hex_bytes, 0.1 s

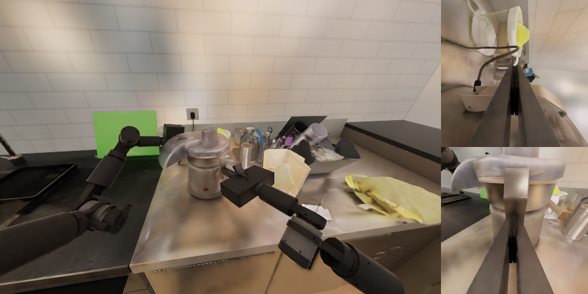R 21 343 434, -58 21 78, 80 0 60, 0. L -139 341 691, 78 26 56, 22 -97 14, 0. Base. Head 11 28. Camera 529, 0 48 88, 100 -1 0

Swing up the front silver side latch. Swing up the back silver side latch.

80F8008138037FF820FFF7F28097FF800800800FFF800800800800800
